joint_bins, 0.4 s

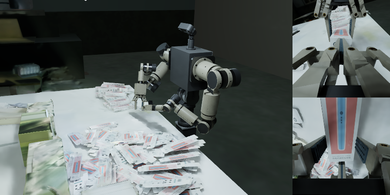R joints 142 -106 37 92 36 -107 -25, 361 -88 100, 19 34 -92, -97 -10 -24, 49. L joints -90 -97 144 -111 -27 53 45, 348 -33 118, 20 -92 -33, -96 -12 -25, 0. Camera 944 1677 861, -32 -88 -34, -94 34 0

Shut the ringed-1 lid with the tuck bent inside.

128 128 128 128 128 128 128 114 127 131 125 135 113 118 138 0
